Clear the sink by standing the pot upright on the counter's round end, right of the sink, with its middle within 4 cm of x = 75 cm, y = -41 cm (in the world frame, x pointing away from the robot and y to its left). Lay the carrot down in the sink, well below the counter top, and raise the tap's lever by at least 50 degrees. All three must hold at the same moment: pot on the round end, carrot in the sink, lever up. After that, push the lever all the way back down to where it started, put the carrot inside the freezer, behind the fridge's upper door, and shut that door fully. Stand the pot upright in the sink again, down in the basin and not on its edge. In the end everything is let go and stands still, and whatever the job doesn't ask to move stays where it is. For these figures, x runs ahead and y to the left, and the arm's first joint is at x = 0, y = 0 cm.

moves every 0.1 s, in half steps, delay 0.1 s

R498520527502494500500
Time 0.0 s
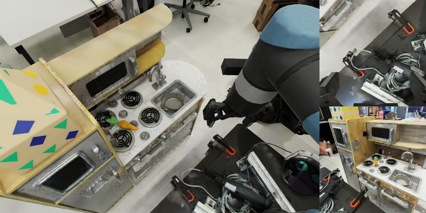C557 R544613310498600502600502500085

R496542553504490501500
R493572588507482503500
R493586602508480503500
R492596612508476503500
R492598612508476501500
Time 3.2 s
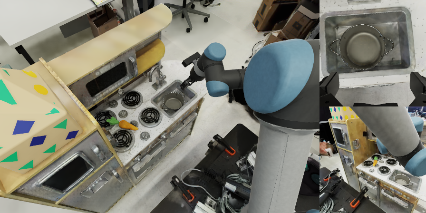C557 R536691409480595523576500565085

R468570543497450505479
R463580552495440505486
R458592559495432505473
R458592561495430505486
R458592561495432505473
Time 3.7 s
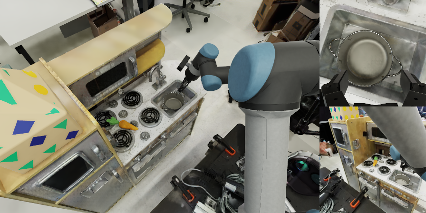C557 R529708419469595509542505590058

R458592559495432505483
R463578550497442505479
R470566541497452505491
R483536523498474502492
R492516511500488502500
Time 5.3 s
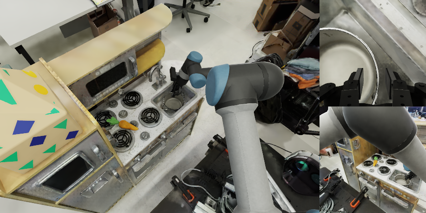C557 R519740430466593490495509599028

R496508503500502498472
R498500500500500500473
R498500502500500500489
R500500500500500500494
R500502500500500500494
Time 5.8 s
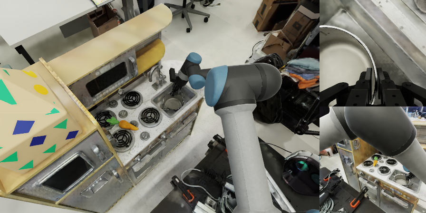C557 R519741430466594490495509599006

R500502500500498500494
hold
hold
hold
hold
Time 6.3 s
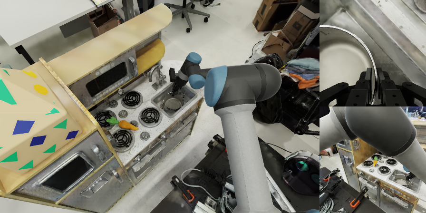C557 R519741430467594489495509599006

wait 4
R500472500
R500444500
R500406502
R503388504502502502494
R533400534502514502494
R564426561502526500494
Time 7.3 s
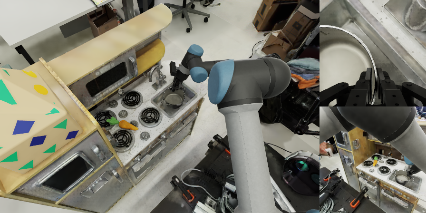C557 R519726430466594490496510599006

R594462587500538500494
R601478594500542500494
R608490599500544500494
R608492599502542500494
R607496597502542500494
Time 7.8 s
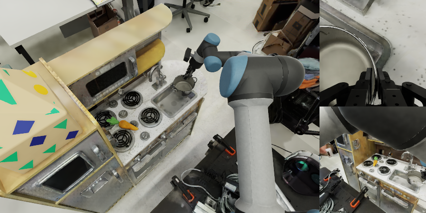C557 R540720450465594500525510596006

R607496597500542500494
R595508585500538500494
R582518573500532500494
R547528542500518500494
R521528519500508500494
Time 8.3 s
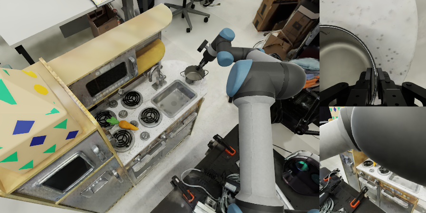C557 R561722469466594510551509585006

R504518499500500500526
R504506501500500500526
R502500502500500500526
R502500502500502500514
hold
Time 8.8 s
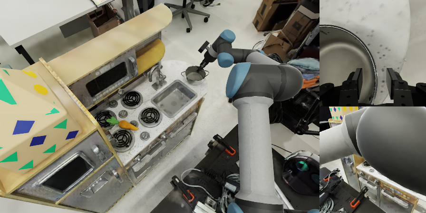C557 R562725470466594511553509584031

hold
hold
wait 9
R512468496
R523438493
R503418463502498500500
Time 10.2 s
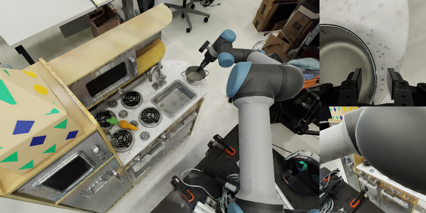C557 R563722469466594511553509584032

R477420439
R436446410504496501505
R415472403504496501505
R396494396504496501508
R396494398504496501500
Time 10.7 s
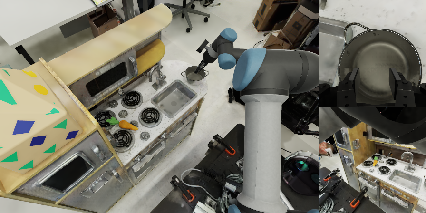C557 R554711452466593512552508585037

R398494398504496501506
R398492396504496501500
R398494396504496501505
R398494396504496501500
R398494396504496501505
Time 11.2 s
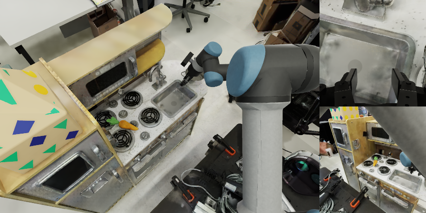C557 R531711428465593514549506587044

R398494396504496501500
R397496394506496501506
R397496394504496501500
R397496394504496501506
R398496396
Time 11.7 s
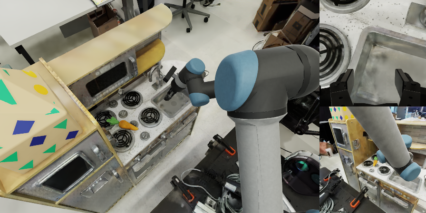C557 R508711404463592516547504588050

R398496396504496501506
R398496396504496501500
R396496396504496501505
R392498399504496501500
R379502421498490502500
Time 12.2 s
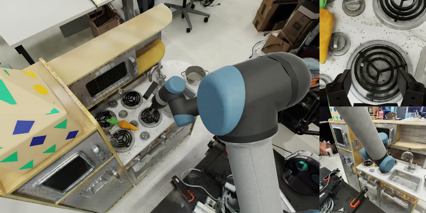C557 R485711380462591517545502590057

R370510444493484505500
R381516473487482506500
R399518489487482506500
R441512499492488503500
R473508498496494501500
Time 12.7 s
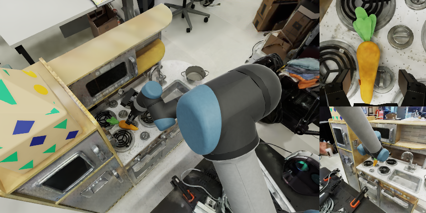C557 R460712371457590507534509594058

R497504496
R498504498
R498504498
R498504498
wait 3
R482530505486496502500
R467558509470490504500
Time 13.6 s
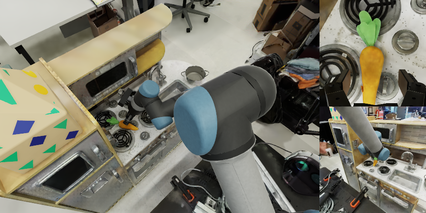C557 R458714371457590505532511594058

R456578506473492506500
R460576500486496504500
R473556496
R484536498
R494512501500500500460
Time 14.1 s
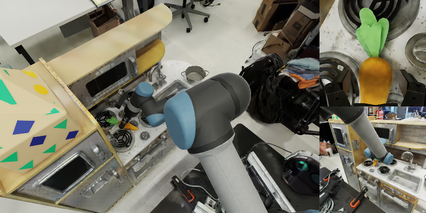C557 R450728371455589491528524593058

R496506501500500500460
R500500500500500500460
R500500500500500500460
R500500500500500500469
R500500500500500500469
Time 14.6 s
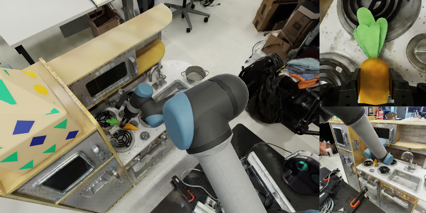C557 R449729371455589491528524593032

R500500500500500500469
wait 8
R519476495
R539454488
R573434503504494499490
R595434524506488501490
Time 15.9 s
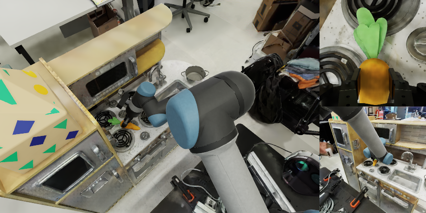C557 R454725370455589490528524593032

R610456563510480502490
R610480585513474504490
R610498601515472504490
R610498601514470502490
R610500601512472502490
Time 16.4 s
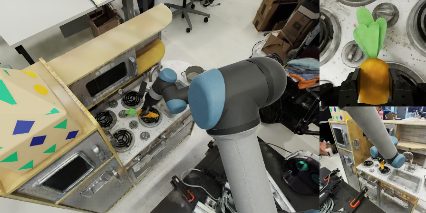C557 R478719385455589490510516598032

R610502601512470502490
R612504601513472504490
R612504601515470504490
R605518594512474502490
R598532591512474502490
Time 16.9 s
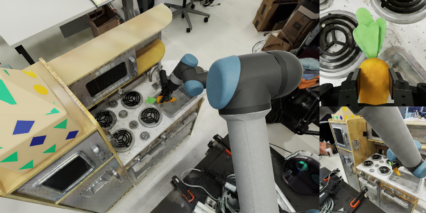C557 R503719408456589489487505599032

R570566564508482501490
R545586546506488501490
R519604521
R513604516
R505578507
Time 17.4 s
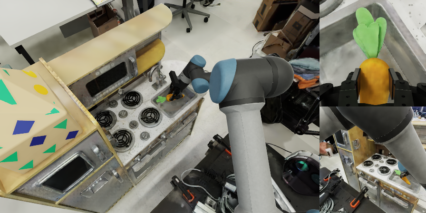C557 R515736420456589489475500597032

R505550505
R502518502500502500527
R502508502500502500527
R502500502500500500527
R502500502500500500519
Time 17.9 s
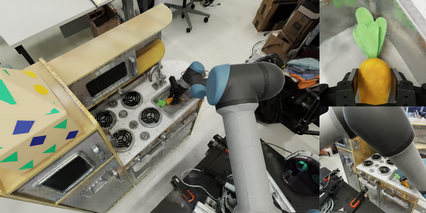C557 R515745421456589489476500597045

R502500502500500500506
hold
hold
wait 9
R505466503500502498500
R509432505499504496500
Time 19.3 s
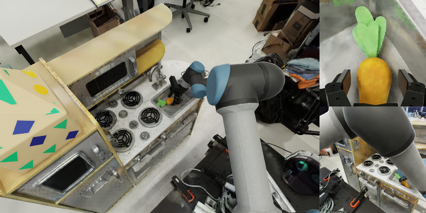C557 R516745421456589489476500597058

R514386512499508496500
R516364516501510496500
R510370539490528503500
R500390557477546509500
R490428572468560519492
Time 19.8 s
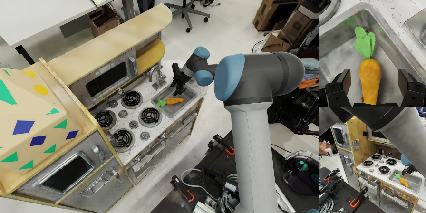C557 R518721425456589491488505599058

R486452573467562521492
R484476571467562523489
R484482571467560523500
R484484569467560523493
R484484571467560523500
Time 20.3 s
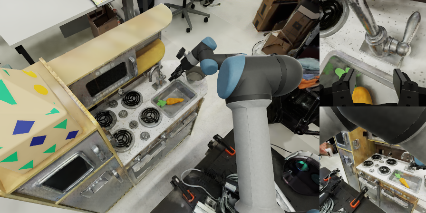C557 R515712442437578494532532589046

R484486571465560523492
R484486571467560523500
R487488561471552521494
R489490550476544516500
R494494529487524508500
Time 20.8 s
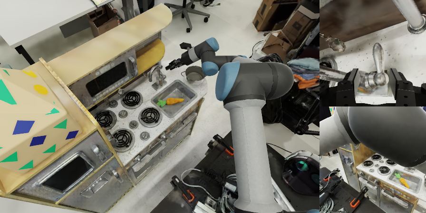C557 R512709457425566508558559556037

R498496512494510503500
hold
hold
hold
hold
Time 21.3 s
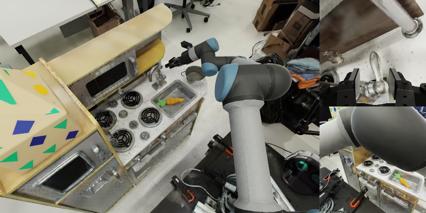C557 R511709459424565510561563549036

R478516503
R457534508
R431558512
R421568514
R435558510
R454542505502498500500
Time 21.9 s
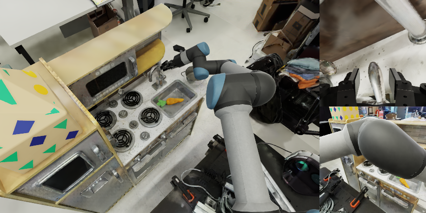C557 R500719462424564511560563549036

R477516497504496499490
R485504494506494499490
R495490493512486498489
R499480494520480497500
R503474492528474496500
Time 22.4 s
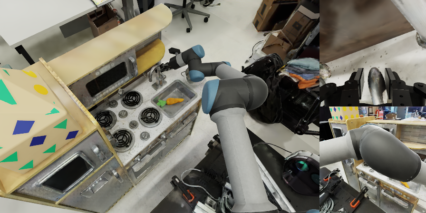C557 R496722462424564510558560556026

R505470491530472498500
R508472489530470498500
R510472488530470498500
R512474488528472498500
R512474488528474498500
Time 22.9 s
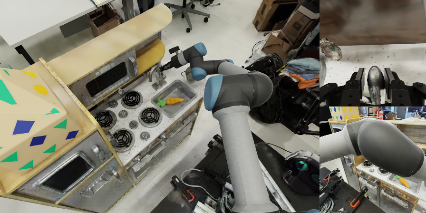C557 R497717459424564507544543579025

R516476485526474498500
R516478485526474498500
R516480485526474498500
R516484485526474498500
R511486490516484498500
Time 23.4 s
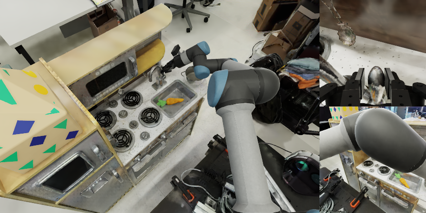C557 R501714456423564505526524594025

R506490497506494499500
R500492500
R500492500
R500492500
R500492500
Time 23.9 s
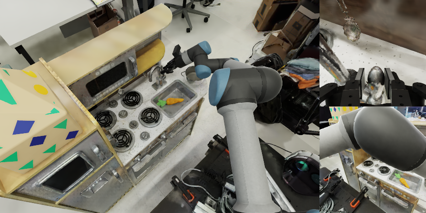C557 R502714455424564504522520596025

R500494500
hold
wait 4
R497502508496504501500
R495504519490510501500
R489510522480520501500
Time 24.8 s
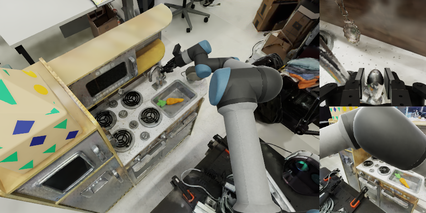C557 R502713456423564504523521595025

R485518518474526502500
R484522516470530502500
R484526515470530502500
R484530513468530503500
R485532510468532503500
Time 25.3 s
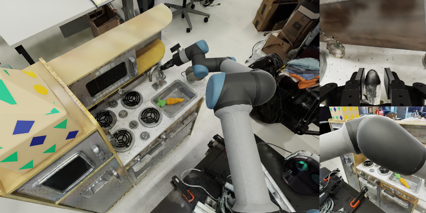C557 R499715460424564507541540582025

R487534510466532503500
R489534508466532503500
R491532505468530505500
R494530501470530504500
R496522499482518503500
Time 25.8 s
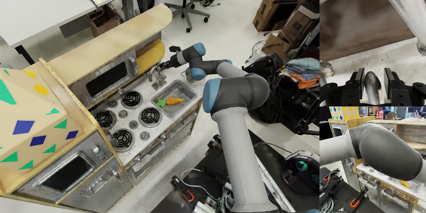C557 R496720463424564510557559556025

R498516498492508499500
R497514496
R497514496
R497512496
R499512496
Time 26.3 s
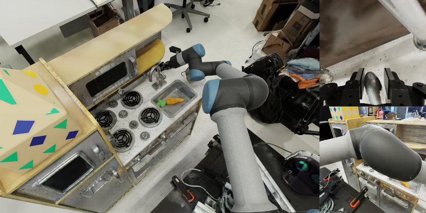C557 R496721463424564511560562550025

R500508498
R500504498
hold
R500504500
R500504500
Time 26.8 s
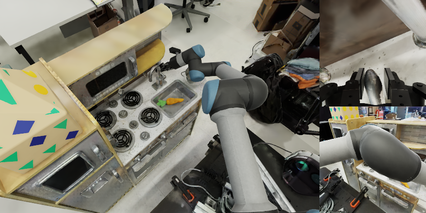C557 R496722462424564511560562550025

R500506500
R500506500
R500506500
R500506500
R500506502
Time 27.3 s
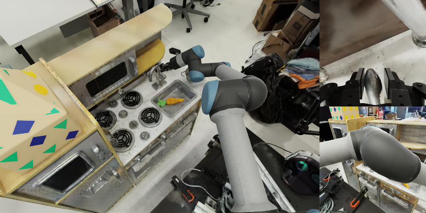C557 R496723462424565511560562550025

R500506502
R500500500
R500500500
hold
hold
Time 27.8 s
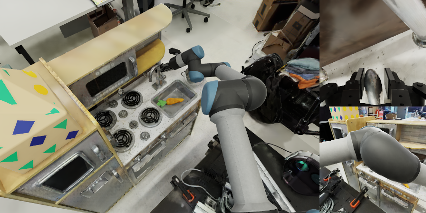C557 R495723463424564511560562550025

hold
hold
R522478497
R543458492
R578424480
R595404474
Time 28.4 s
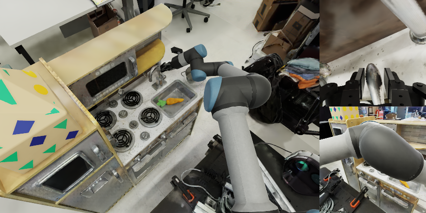C557 R500720461425565511561563549025

R576398436510498499500
R545408404518496495500
R510422375525496494500
R499428371525496494500
R490434366525496494500
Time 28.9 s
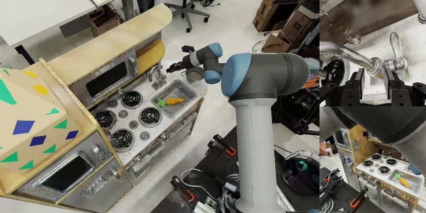C557 R512702441426565516561555556025

R490434366525494492500
R488434364525496492500
R486434365525496492500
R486434365525496494500
R488436364525494494500
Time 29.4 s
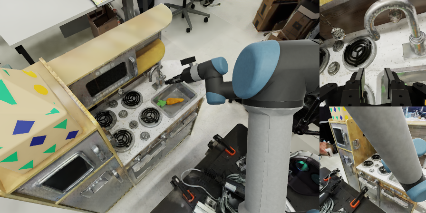C557 R509689410429566526562540567025

R486438363525496494500
R482438363525496494500
R474440362526498496500
R470444363524498496500
R463448362524500500500
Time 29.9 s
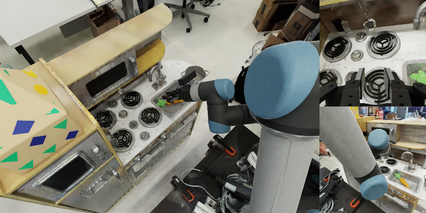C557 R505676378431563536561524575025

R459450362524500500500
R452452364523502505500
R448454366523502505500
R440458369522502509505
R436462368522504509505
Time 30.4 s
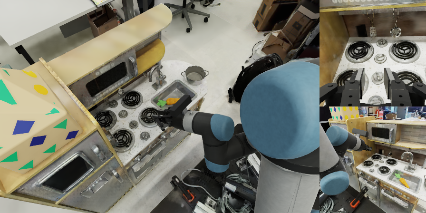C557 R494665344431553549562509578025

R428468369520506511507
R426470371520506511500
R423474374520506513505
R421474374520506515500
R419476375520506515505
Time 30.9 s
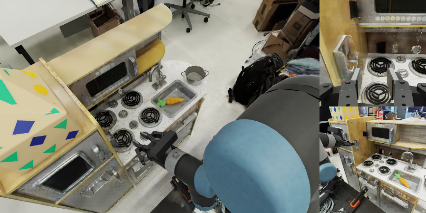C557 R479659318429539559565503576033

R419474375518506515500
R432478393516504512500
R442482409514504510500
R469490452509502505500
R487494478
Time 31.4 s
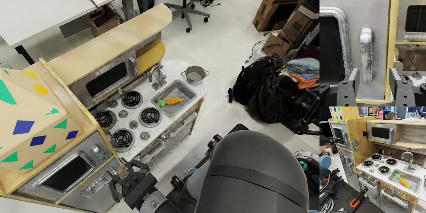C557 R463654294429523566568500573037

hold
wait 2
R481504519
R461510538
R443516555
R440518557
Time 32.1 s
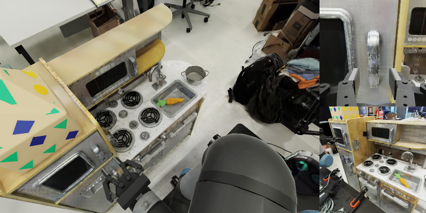C557 R458655296429522566568500573037

R452516545
R468512531
R488506512
R495504507
R500504502498500500463
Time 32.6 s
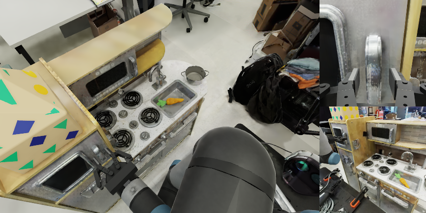C557 R450657304429522566568500573037

R500504502498500500463
R500504500500500500464
R500502500500500500479
R500502502500500500481
R500502502500500500481
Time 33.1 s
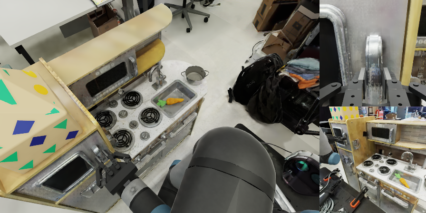C557 R450657304428522566568500573019

R500502500500502500481
hold
hold
hold
hold
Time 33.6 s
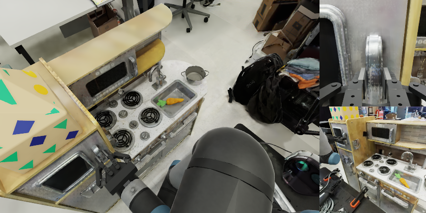C557 R450657304429522567568501573019

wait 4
R505502495500502498490
R510502488500506498490
R519502477500512498490
R524502468500518500490
R525502462500520500490
R522502460500520500490
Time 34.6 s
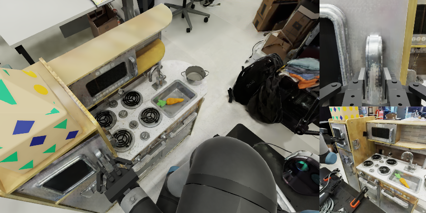C557 R453657299434522572574500567019

R521502463500520498490
R519502463500518498490
R511502476500512498540
R504502489500504500540
R500502500500500500540
